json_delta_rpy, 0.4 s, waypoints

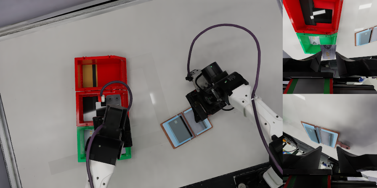R 280 -158 46, -14 36 -92, 24 -89 -38, 54. L 285 154 145, 21 -4 -98, -15 -99 1, 53. Camera 294 66 1162, 10 -3 -99, -27 -96 0

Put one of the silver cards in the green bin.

{"right": {"position": {"x": -0.3, "y": 3.9, "z": -5.7}, "rotation": {"roll": -9.2, "pitch": -3.3, "yaw": -1.7}, "grip": 0.79}, "left": {"position": {"x": 3.0, "y": 29.3, "z": -4.9}, "rotation": {"roll": -0.4, "pitch": -2.2, "yaw": -4.3}, "grip": 0.57}}
